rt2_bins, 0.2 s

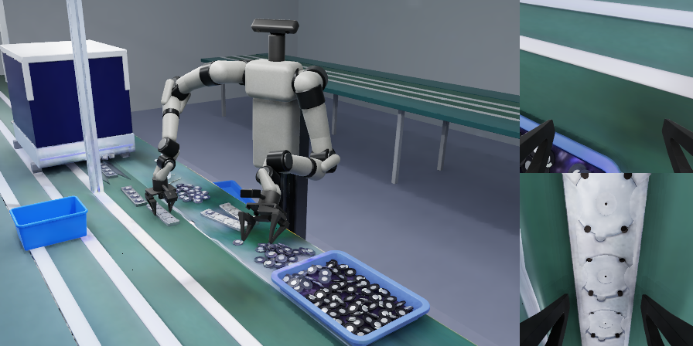R 331 -323 20, 0 0 -100, 92 -39 0, 59. L 590 282 185, 73 13 -67, -2 -98 -20, 89. Base. Camera 1628 960 825, -79 -51 -34, -54 84 0

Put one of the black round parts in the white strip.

0 127 129 131 129 129 129 79 128 128 128 128 128 128 2 128 128 128
